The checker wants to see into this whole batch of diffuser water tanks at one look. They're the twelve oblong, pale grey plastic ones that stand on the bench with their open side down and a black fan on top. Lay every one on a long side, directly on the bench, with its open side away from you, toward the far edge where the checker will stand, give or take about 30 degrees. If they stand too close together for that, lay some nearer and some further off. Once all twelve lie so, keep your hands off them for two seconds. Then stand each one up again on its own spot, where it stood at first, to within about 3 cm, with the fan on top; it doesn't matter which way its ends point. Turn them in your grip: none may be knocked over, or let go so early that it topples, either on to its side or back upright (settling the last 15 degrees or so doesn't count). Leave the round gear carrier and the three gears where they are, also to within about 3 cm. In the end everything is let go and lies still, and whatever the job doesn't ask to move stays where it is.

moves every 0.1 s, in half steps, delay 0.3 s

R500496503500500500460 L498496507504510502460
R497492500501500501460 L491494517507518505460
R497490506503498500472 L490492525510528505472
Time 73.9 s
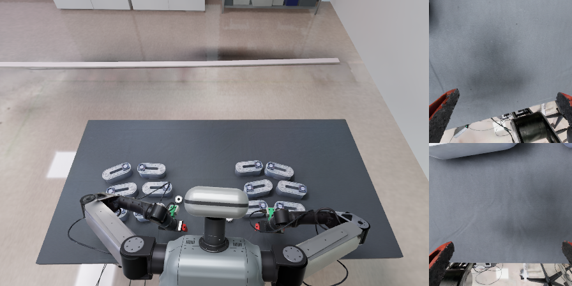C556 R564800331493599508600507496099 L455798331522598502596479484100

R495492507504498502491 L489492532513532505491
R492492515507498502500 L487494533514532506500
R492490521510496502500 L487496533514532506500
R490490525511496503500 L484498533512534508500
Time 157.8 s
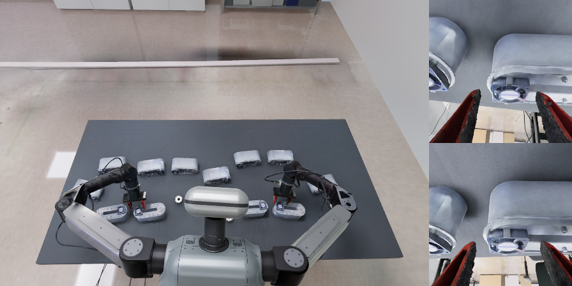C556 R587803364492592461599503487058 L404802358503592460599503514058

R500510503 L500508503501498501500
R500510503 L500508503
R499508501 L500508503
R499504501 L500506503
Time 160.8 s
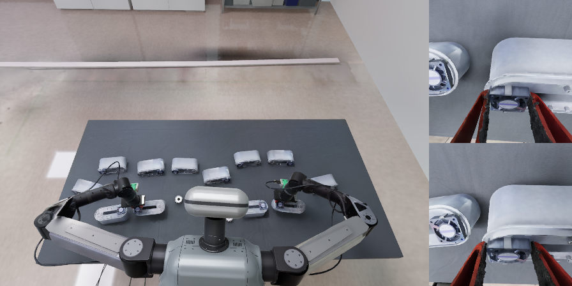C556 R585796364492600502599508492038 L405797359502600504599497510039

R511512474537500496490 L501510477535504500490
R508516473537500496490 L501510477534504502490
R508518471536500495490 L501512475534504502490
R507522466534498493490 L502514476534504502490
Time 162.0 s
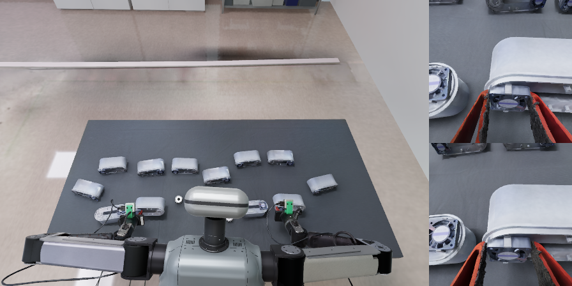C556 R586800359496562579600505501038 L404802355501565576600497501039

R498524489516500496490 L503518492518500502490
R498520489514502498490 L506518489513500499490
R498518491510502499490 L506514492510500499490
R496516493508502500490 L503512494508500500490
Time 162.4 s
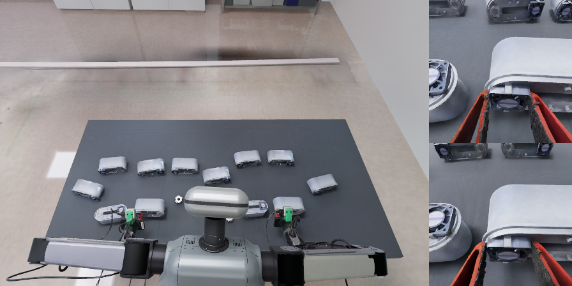C556 R586804357497551586600502502038 L404805354500554584600499500039

R497512497510502499490 L504510496508500500490
R497510497509500498490 L503508497508500500490
R499510499507500499490 L503508497507500499490
R501508499506502500490 L503508497507500499490
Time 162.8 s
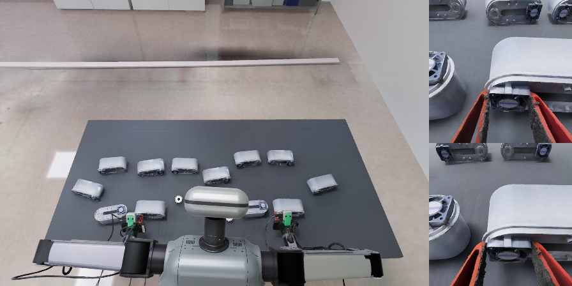C556 R586807355498545589600501502038 L404808353500547588600499500039

R500506500 L501504499
R500504500504502499490 L504504499
R500502503 L503504500503500500490
R501504501 L501504501
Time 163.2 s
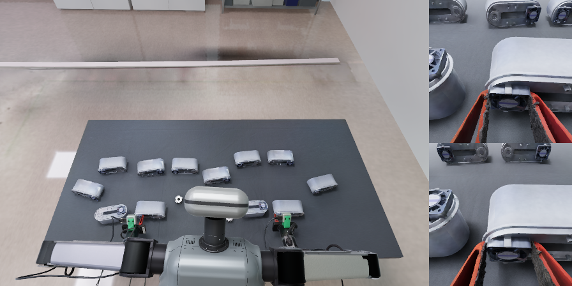C556 R586810355498542591600500502038 L404810352500543590600500500039

R500504503 L501506499
R500502503504500499490 L503504500503500497490
R500502503 L503504500
R501504501 L503504500
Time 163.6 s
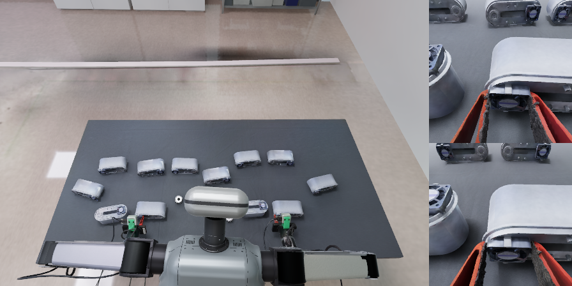C556 R586811354499541591600500502038 L404811352500542591600501500039

R499504501 L501504499
R499504501504502502490 L501504499503500500490
L503504500
hold
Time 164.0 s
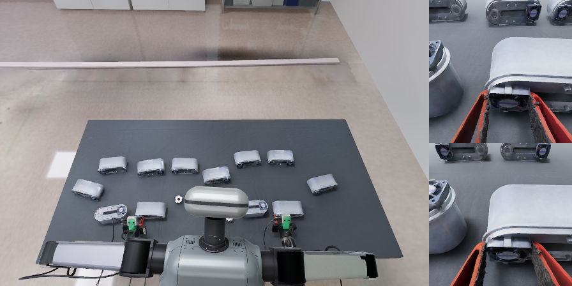C556 R586812354499540592600499502038 L404812352500541591600500500039

hold
hold
hold
hold
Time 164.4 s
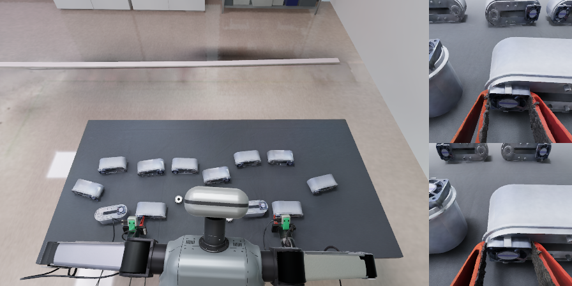C556 R586813354499539592600500502038 L404813352500540592600500500039

hold
R501500501501500499521 L501500499499500499520
R501500501501500499521 L501500499500500500520
R500500500500500500518 L500498500500500500518
hold
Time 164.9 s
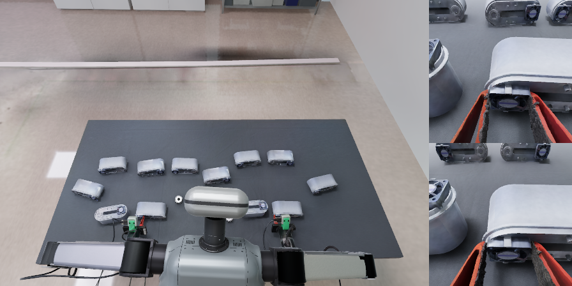C556 R586813355499539592600500501039 L404813352500540592600500500039

hold
hold
hold
R499486487 L499486487
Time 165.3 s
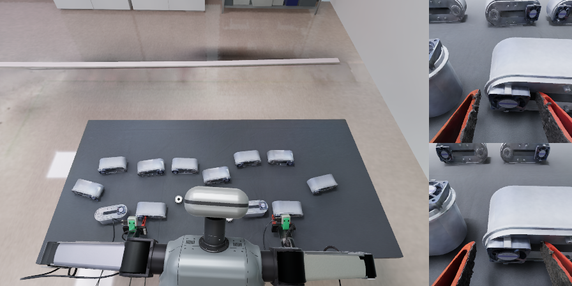C556 R586813355499538593600499501057 L404813352500540592600500500057

R500474476 L500472473
R498466477 L492456480499498499500
R503464489 L480448493494496500500
R496460501497500497500 L467446506492494500500
R488460508 L460446510489494499500
R481464515499498499500 L460460510490494501500
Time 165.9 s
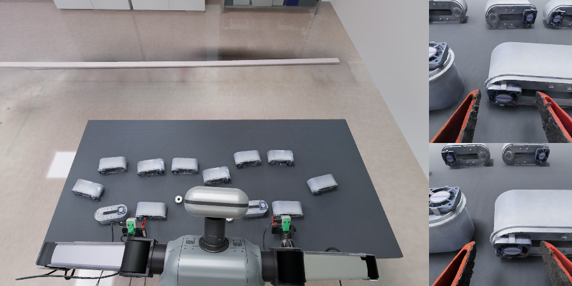C556 R584808352499538592600501501057 L405807349501541591600498500057

R478472515 L467472508493494501500
R479476516499498499500 L474482507494494500500
R475480514497498500500 L480486508494496497500
R472482517497498500500 L477488507493496498500
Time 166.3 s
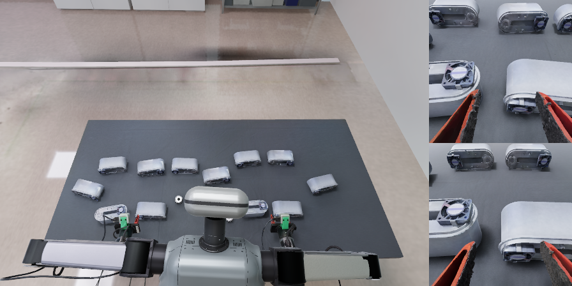C556 R581803352499541591600499502057 L398799350496548588600499505057

R471484516 L473488506494496500500
R471486516499496501500 L476490506494496500500
R472490514 L478496506494494500500
R475490514499498501500 L481496506496494498500
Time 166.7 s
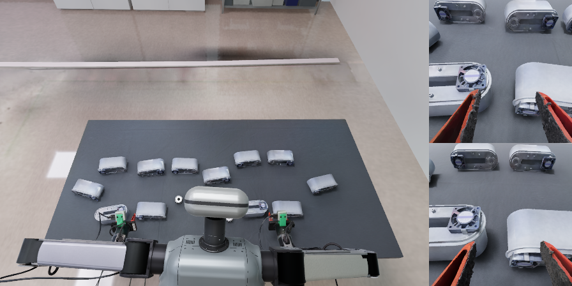C556 R578800354499544590600497503057 L394798350495552585600497508057

R475492512 L486496505
R477492513500498500500 L483496505497498500500
R478494512 L483498505494496500500
R480492510499498501500 L486498505
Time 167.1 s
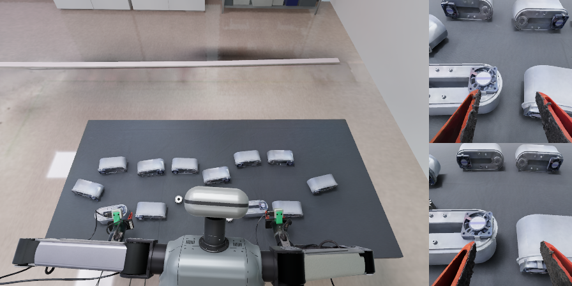C556 R574799356498546589600497504057 L391797351493555583599496511057

R481494509 L486498505497498500500
R484492509 L487500504
R485494508500498500500 L486498505499496501500
R487496506 L489500502
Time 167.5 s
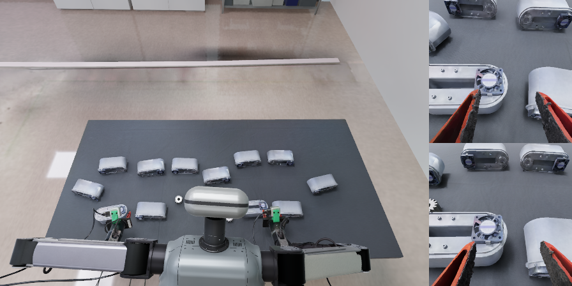C556 R571799357497547588600497505057 L389797352492558581599496513057

R490494507 L491500502497498500500
R490494507 L491500502
R490496507500498500500 L490498504
R488496505 L490500504499498501500
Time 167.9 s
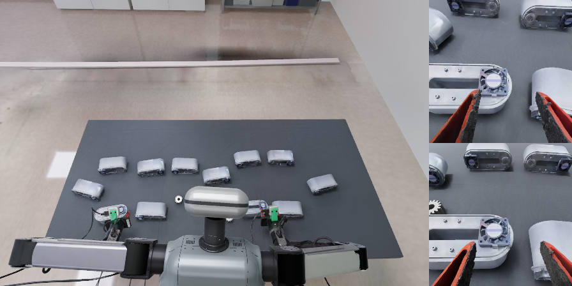C556 R569798358496548588600497506057 L387798352491559580599496514057

R490496507 L490500501
R490496507499500501500 L490500504497498500500
R490496507 L489500502
R490492507 L490498504
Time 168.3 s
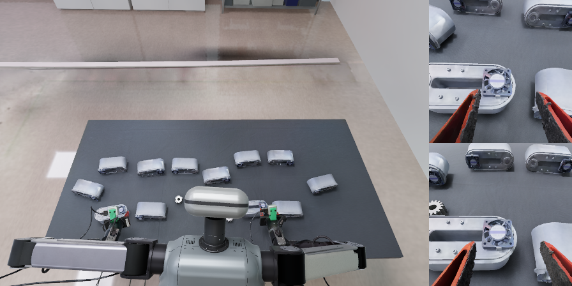C556 R567798358496548588600496507057 L386798352491561579599496515057

R488494505500498500500 L490498501499498501500
R488496505 L491500502
R490496507 L490500504
R491496505 L491500502499498499500
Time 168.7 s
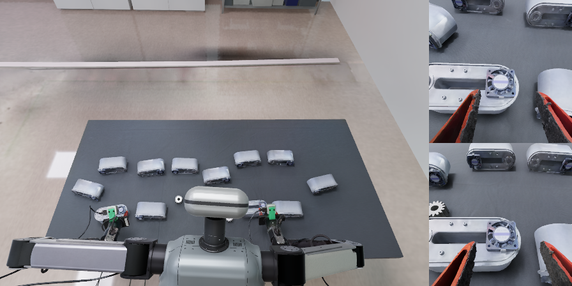C556 R566798359496549587600496506057 L385798352490562578599496516057

R496496504 L493500501
R497496503 L496498501
R497496503
R497496503
